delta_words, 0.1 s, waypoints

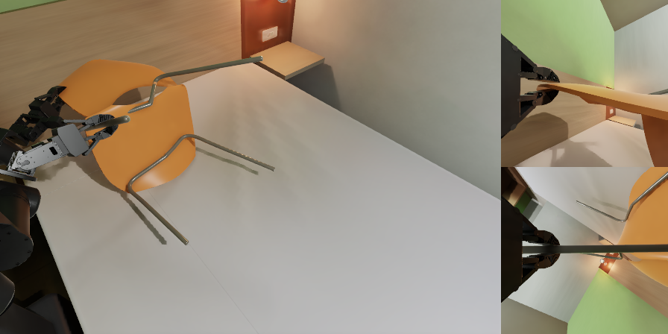R -401 499 637, 58 12 80, -34 -86 38, 14. L -767 621 1000, 25 -16 95, 9 99 15, 14. Camera 1042, 0 73 68, 100 0 0

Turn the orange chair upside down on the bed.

R right 4 down 3 near 2 cw 1 tipleft 1 close 14 L right 4 up 2 near 4 tipaway 1 cw 1 tipleft 1 close 14
